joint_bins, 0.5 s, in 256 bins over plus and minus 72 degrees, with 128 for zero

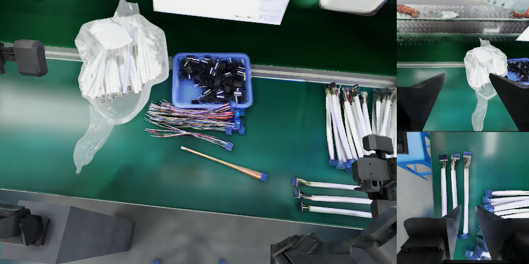R joints -46 96 66 -69 -9 -137, 194 -474 71, 0 21 -98, 100 1 0, 28. L joints -1 70 73 -44 0 -1, 352 304 271, 75 -2 -67, -1 -100 1, 86. Camera 28 -102 738, 36 4 -93, 11 -99 0

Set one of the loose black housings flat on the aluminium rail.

127 127 131 124 127 190 83 128 128 128 128 128 128 255
